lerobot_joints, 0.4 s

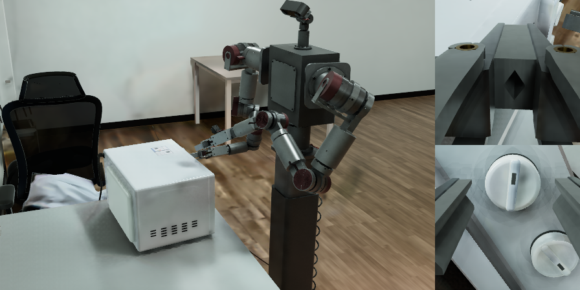R joints 91 -86 -138 -82 -92 58 134, 383 -218 176, 99 11 -1, 9 -88 -47, 49. L joints 59 92 -40 -112 -10 68 -19, 375 -15 297, 43 -76 -50, -87 -49 0, 0. Camera 941 1739 977, -32 -88 -34, -94 34 0
{"right_j1.pos": 91.4, "right_j2.pos": -85.7, "right_j3.pos": -138.4, "right_j4.pos": -82.1, "right_j5.pos": -92.2, "right_j6.pos": 58.0, "right_j7.pos": 134.4, "right_grip.pos": 60, "left_j1.pos": 59.0, "left_j2.pos": 91.7, "left_j3.pos": -40.3, "left_j4.pos": -111.6, "left_j5.pos": -10.2, "left_j6.pos": 68.3, "left_j7.pos": -18.7, "left_grip.pos": 0}

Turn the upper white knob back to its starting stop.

{"right_j1.pos": 92.2, "right_j2.pos": -85.3, "right_j3.pos": -138.7, "right_j4.pos": -82.2, "right_j5.pos": -91.4, "right_j6.pos": 58.1, "right_j7.pos": 136.1, "right_grip.pos": 60, "left_j1.pos": 59.0, "left_j2.pos": 91.7, "left_j3.pos": -40.3, "left_j4.pos": -111.6, "left_j5.pos": -10.2, "left_j6.pos": 68.3, "left_j7.pos": -18.7, "left_grip.pos": 0}
